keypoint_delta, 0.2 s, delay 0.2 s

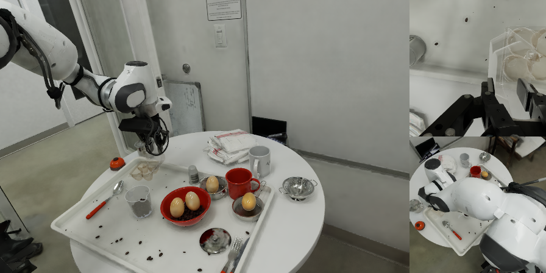R -256 478 859, -6 99 13, -95 -10 30, 30. Camera 620, -6 46 88, 99 13 0

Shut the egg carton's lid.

R427500515548485482606504464
